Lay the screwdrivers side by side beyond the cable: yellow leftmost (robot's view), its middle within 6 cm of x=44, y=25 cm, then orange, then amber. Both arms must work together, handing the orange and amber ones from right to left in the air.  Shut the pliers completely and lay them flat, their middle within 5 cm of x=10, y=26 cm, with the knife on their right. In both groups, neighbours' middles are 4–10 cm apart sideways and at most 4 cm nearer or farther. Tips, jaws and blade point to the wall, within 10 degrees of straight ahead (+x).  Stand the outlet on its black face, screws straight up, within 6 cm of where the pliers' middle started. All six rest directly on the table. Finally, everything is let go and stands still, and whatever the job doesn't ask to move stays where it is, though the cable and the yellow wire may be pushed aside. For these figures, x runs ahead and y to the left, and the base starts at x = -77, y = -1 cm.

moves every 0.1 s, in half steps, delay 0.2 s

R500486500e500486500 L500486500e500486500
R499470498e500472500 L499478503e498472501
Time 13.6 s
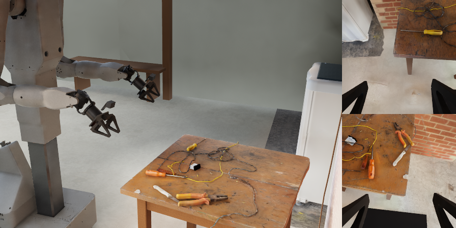C520 R438666633572561466469485406089e297635689 L479670770575564482466513407089e334635811 E500549

R499458498e500460500 L499468503e498460501
R499454498e500456500 L499462503e497456499
R499454498e500456500 L498460501e497456499
R500454500e500456500 L499458503e497456499
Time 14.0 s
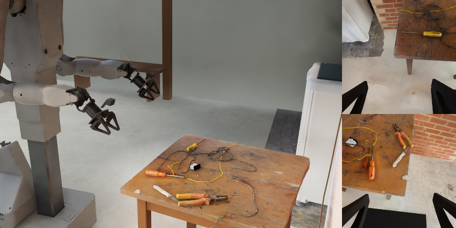C520 R438662633572561466469485406089e297631689 L479665770575564482466513407089e334631811 E500549

R500454500e500456500 L499460503e498456501
R500454500e500454500 L499460503e498456501
R500456500e500456500 L499460503e498456501
R500470500e500470500 L499474503e497470499
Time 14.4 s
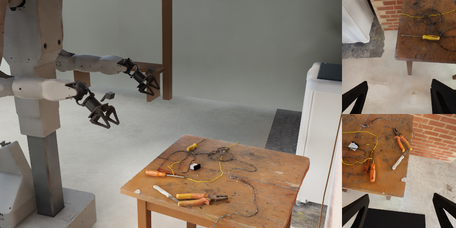C520 R438655633572561466469485406089e297625689 L479658770575564482466513407089e334625811 E500549

R500484500e500484500 L499488503e497484499
R500494500e500494500 Le498494501
Re500496500 L497502503e498496501
Re500496500 L497504503e498496501
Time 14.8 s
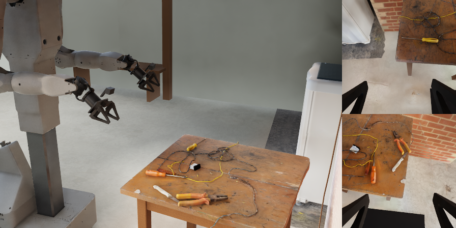C520 R438651633572561466469485406089e297621688 L479655770575563482466513407089e334621811 E500549

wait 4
B505501500
B510502499
B515502500
B518503500
B519503500
B519504500
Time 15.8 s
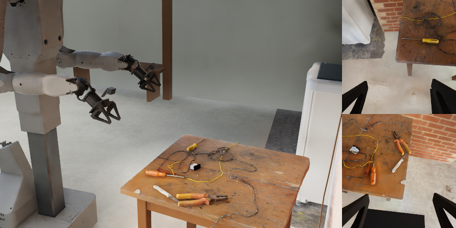C520 R441651633572561466469485406089e300621688 L482655769575564482466513407089e337621810 E500549

B519504500
B519504500
B519504500
B520504500
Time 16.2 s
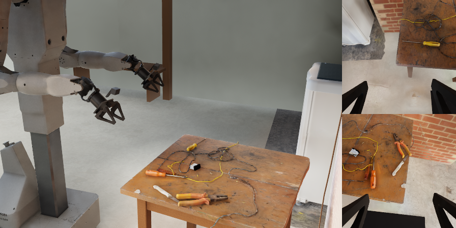C520 R446651632572561466469485406089e304621687 L486655769575564481466512407089e341621810 E500549

B520504500
B520504500
B519504500
B519504500
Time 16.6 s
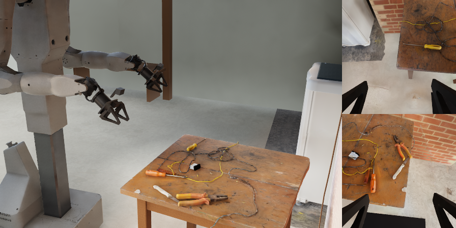C520 R451651631572561466469485406089e309621686 L491655768575564481466512407089e346621809 E500549

B519504500
B519504500
B520504500
B520504500
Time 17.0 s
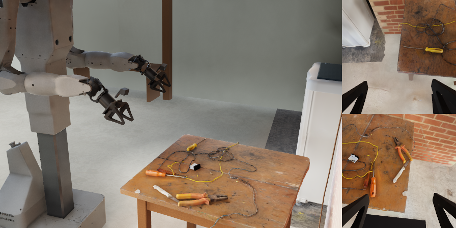C520 R455651630572561466469485406089e314621685 L496655767575564481466512407089e351621808 E500549

B520504500
B520504500
B519504500
B519504500
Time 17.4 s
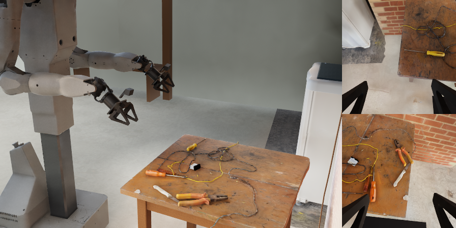C520 R460651629572561466469485406089e319621684 L501655766575564481466512407089e356621807 E500549

B519504500
B519504500
B519504500
B519503500
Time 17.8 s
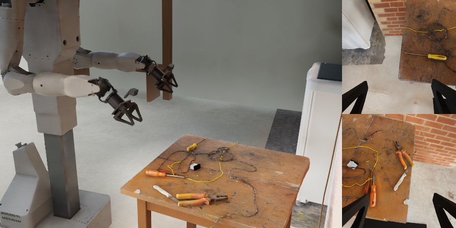C520 R466651628572561466469485406089e325621683 L507655765575564481466512407089e361621806 E500549

B520503500
B520504500
B520504500
B520504500
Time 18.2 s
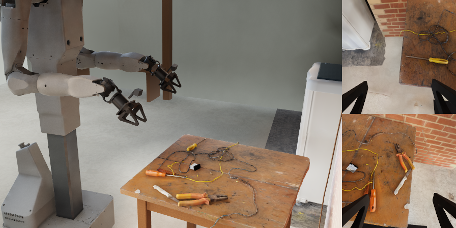C520 R471651627572561466469485406089e329621682 L512655764575564481466512407089e366621805 E500549

B519504500
B519504500
B519504500
B519504500
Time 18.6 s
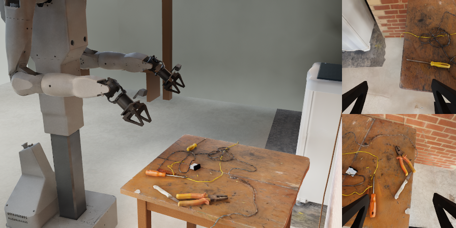C520 R476651626572561466469485406089e334621682 L517655763575564481466512407089e371621804 E500549

B520504500
B520504500
B520504500
B520504500
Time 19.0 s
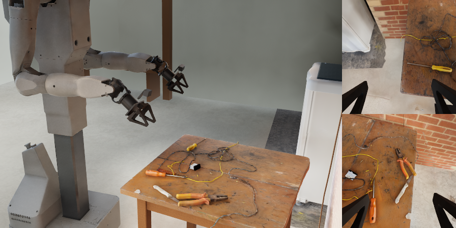C520 R481651626572561466469485406089e339621681 L522655762575564481466512407089e376621803 E500549

B519504500
B519504500
B519504500
B519504500
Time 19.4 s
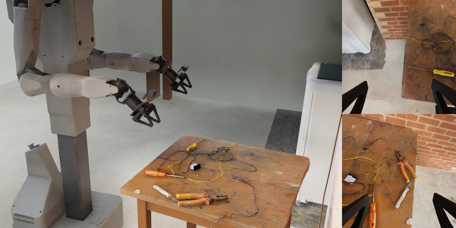C520 R485651625572561466469485406089e344621680 L526655761575564481466512407089e381621802 E500549

L500496500 B519504500
B519504500
B520504500
B520504500
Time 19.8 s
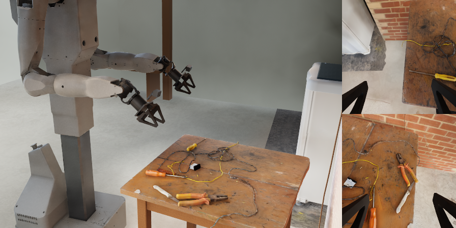C520 R490651624572561466469485406089e349621679 L531655761575564481466512407089e385621802 E500549

B520504500
B520504500
B519504500
B519504500
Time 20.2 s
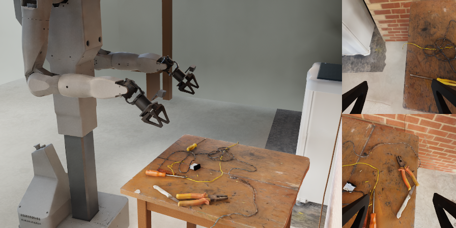C520 R496651623572561466469485406089e354621678 L536655760575564481466512407089e391621801 E500549

B519504500
B519504500
B519503500
B520503500
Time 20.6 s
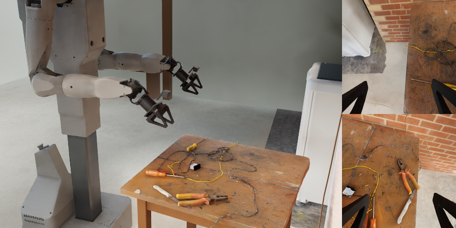C520 R500651622572561466469485406089e359621677 L541655759575564481466512407089e396621800 E500549

B520504500
B520504500
B520504500
B519504500
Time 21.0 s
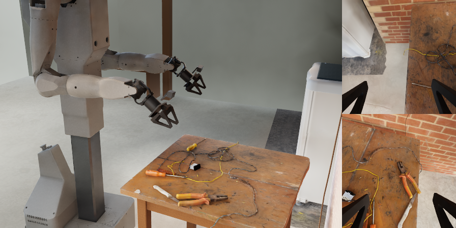C520 R505651621572561466469485406089e363621676 L546655758575564481466512407089e400621799 E500549

B519504500
B519504500
B519504500
B519504500
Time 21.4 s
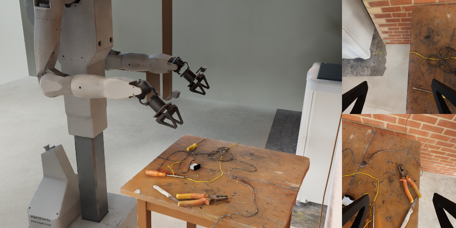C520 R510651620572561466469485406089e368621675 L550655757575564481466512407089e405621798 E500549

B519504500
B519504500
B520504500
B520504500
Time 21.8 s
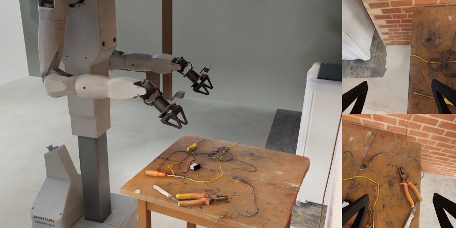C520 R515651620572561466469485406089e373621675 L555655756575564481466512407089e410621797 E500549

B520504500
B520504500
B519504500
B519504500
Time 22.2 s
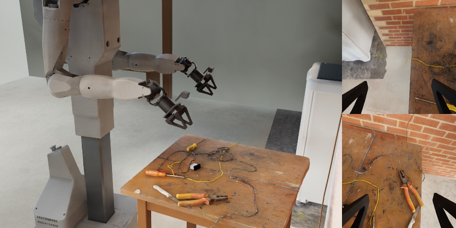C520 R520651619572561466469485406089e378621674 L560655755575564481466512407089e415621796 E500549

B519504500
B519504500
B520504500
B520504500
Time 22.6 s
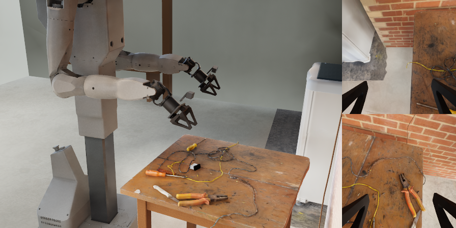C520 R525651618572561466469485406089e384621673 L566655754575564481466512407089e421621795 E500549

B520504500
B520504500
B519504500
B519503500
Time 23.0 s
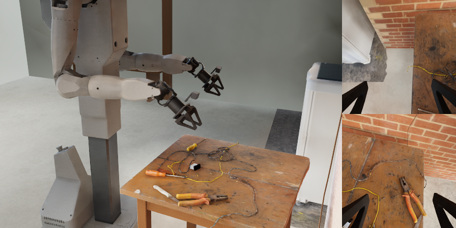C520 R530651617572561466469485406089e388621672 L570655754575564481466512407089e425621795 E500549

B519503500
B519504500
B519504500
B519504500
